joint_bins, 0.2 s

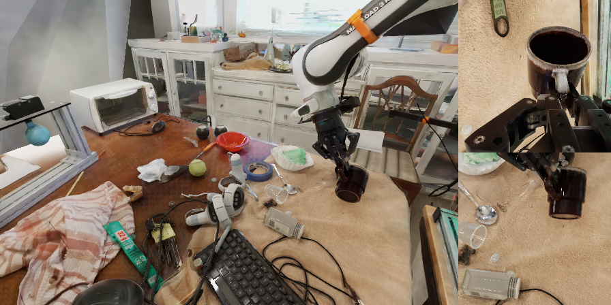R joints -23 10 8 -126 3 102 -90, 374 -82 151, -52 21 -83, -80 21 56, 15. Camera 377 526 514, 45 -73 -52, -85 -52 -1

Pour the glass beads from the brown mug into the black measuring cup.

138 119 136 118 119 131 145 1
